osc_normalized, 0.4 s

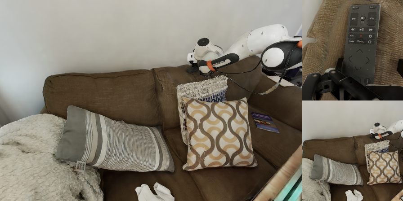R 871 -238 521, 38 -51 -77, -92 -17 -35, 87. Camera 144 674 947, 69 -45 -57, -51 -86 5

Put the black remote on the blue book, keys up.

[0.001, -0.002, 0.000, 0.000, 0.000, 0.000, -1.00]
